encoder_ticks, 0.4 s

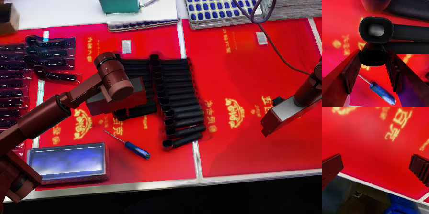R joints 142 -48 -120 -106 67 126 17, 380 -361 92, 0 0 -100, 43 -90 0, 92. L joints 33 89 -27 -82 -52 107 -77, 473 106 49, 0 0 -100, 17 -99 0, 31. Camera 73 14 949, 42 -4 -91, -8 -100 0
3659,1498,687,839,2815,3483,2237,92,2422,3064,1743,1113,1459,3267,1170,31

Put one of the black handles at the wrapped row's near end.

3776,1392,519,835,2873,3451,1845,92,2390,3046,1702,1065,1423,3337,1161,20
